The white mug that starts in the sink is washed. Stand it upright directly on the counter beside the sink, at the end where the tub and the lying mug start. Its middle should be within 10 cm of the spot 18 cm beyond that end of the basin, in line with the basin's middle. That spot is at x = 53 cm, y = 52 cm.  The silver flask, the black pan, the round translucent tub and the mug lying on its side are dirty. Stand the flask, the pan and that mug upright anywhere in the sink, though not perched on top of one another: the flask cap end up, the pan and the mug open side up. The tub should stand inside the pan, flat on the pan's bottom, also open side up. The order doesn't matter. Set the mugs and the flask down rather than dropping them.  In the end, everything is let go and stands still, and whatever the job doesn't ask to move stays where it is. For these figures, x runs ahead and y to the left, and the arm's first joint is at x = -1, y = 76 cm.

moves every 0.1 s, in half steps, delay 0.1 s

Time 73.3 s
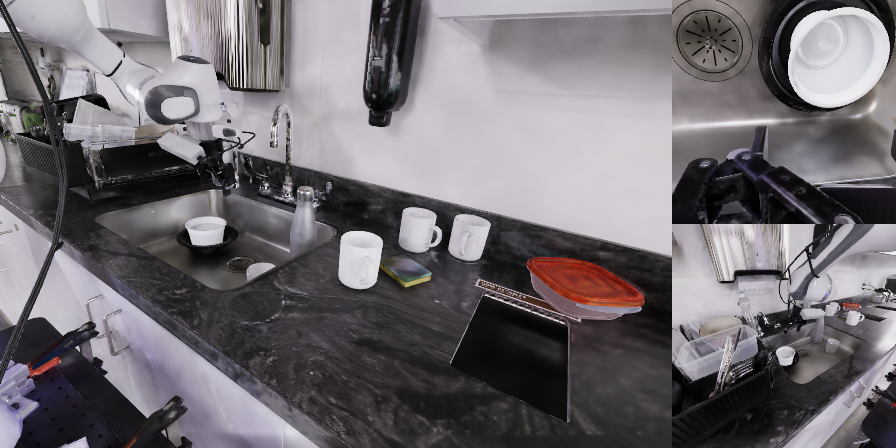C522 R423575474499596528416484552089e373464361

R495496472495506502500
R496494474495506502500
R495492478495504502500
R494492484
R495494491
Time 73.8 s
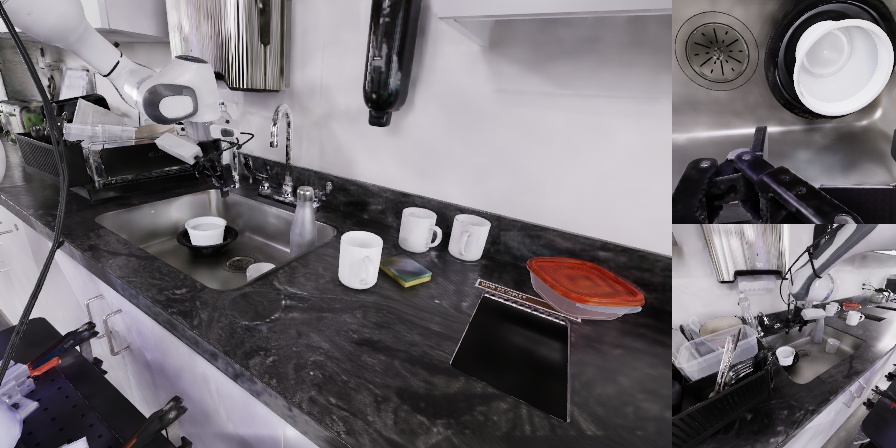C522 R422574471500597526417485554089e373463360

R497496497
hold
hold
hold
hold
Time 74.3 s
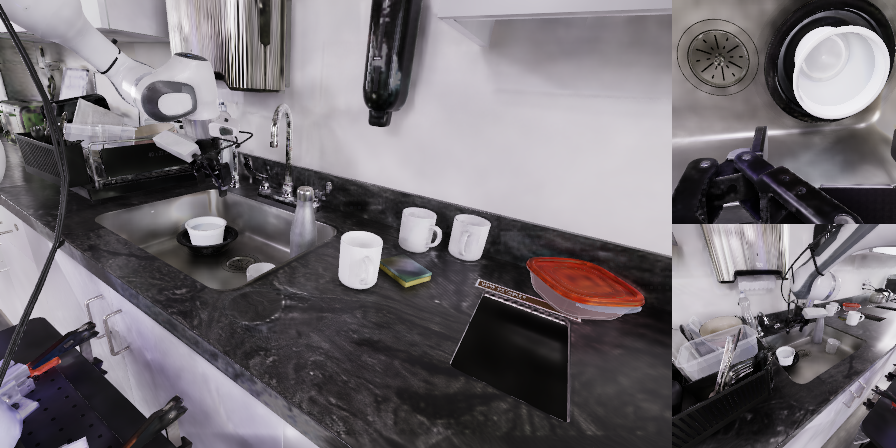C522 R422574471499597526417485554089e373462359

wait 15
R502504501
hold
hold
hold
hold
hold
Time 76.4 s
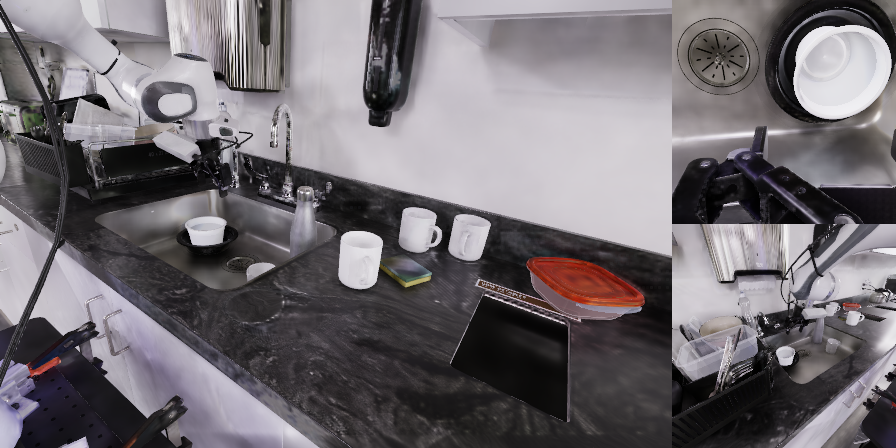C522 R422574471500597525417485554089e373462359

done
